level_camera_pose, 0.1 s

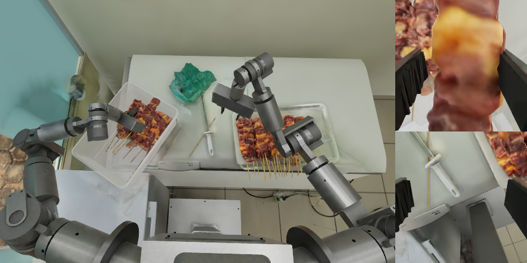R 135 986 416, 0 100 0, 89 0 -46, 63. L -277 1074 404, 24 96 16, 84 -12 -53, 47. Camera 1310, 0 95 32, 100 0 0
R534747354500600500589500454063 L431769351524596516584488447047

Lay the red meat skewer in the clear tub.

R534747354500600500589500454062 L429768351524596516584488447041
